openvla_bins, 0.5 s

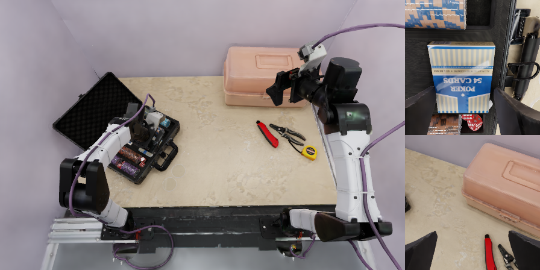R 247 -157 683, -40 -56 72, 90 -38 20, 90. L -231 48 948, 19 19 96, 87 42 -26, 71. Camera 925, -1 -47 -88

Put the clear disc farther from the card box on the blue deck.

128 128 128 128 128 128 255 153 164 90 121 124 129 205
